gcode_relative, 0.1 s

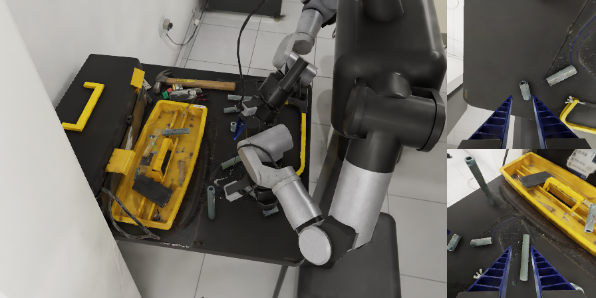R 290 -35 119, 48 53 -70, 75 -66 1, 35. L 182 143 66, -4 -2 -100, 38 -92 0, 38. Camera 190 763 1080, 11 -62 -78, -98 -19 1

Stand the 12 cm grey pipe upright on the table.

T1 G91 G1 X-6.9 Y-8.3 Z-8.8 A2.1 B-1.9 C-0.9 S37.8
T2 G91 G1 X0.0 Y0.0 Z0.0 A0.0 B0.0 C0.0 S38.2
